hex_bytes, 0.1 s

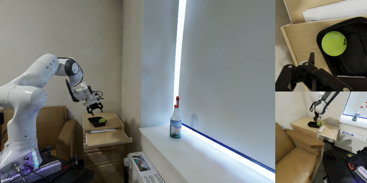R -376 400 1483, 36 91 21, -92 38 -6, 88. Camera 520, 0 12 99, 100 -1 0

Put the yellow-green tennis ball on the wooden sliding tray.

8038007FA7FB807807000
